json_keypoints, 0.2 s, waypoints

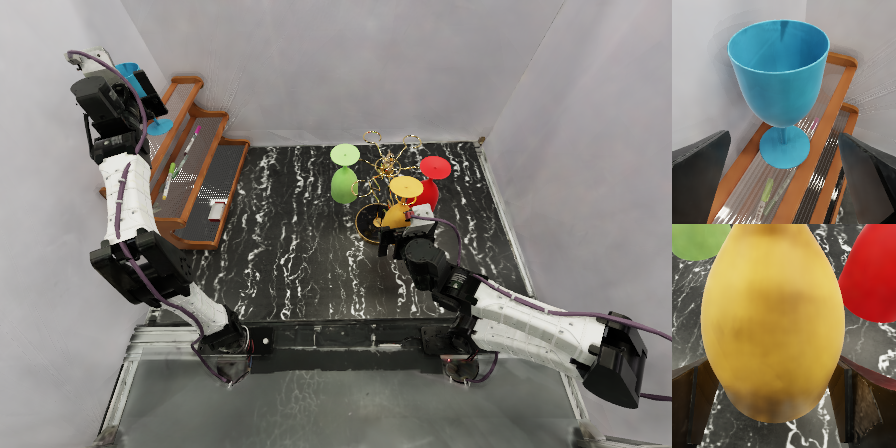R 248 -139 181, 95 18 -26, 17 -98 -4, 84. L 492 512 421, 92 39 -5, 39 -92 1, 88. Camera -126 8 851, 51 2 -86, 0 -100 -3
{"right": {"points": [134.4, -160.7, 211.5, 239.3, -88.3, 182.7, 257.4, -190.3, 178.8]}, "left": {"points": [381.6, 465.9, 427.6, 512.9, 462.6, 421.9, 471.2, 561.9, 420.5]}}

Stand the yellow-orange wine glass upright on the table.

{"right": {"points": [126.6, -161.4, 225.6, 230.4, -102.8, 182.4, 242.2, -183.8, 178.5]}, "left": {"points": [381.8, 465.7, 427.8, 513.2, 462.2, 422.0, 471.3, 561.9, 420.6]}}
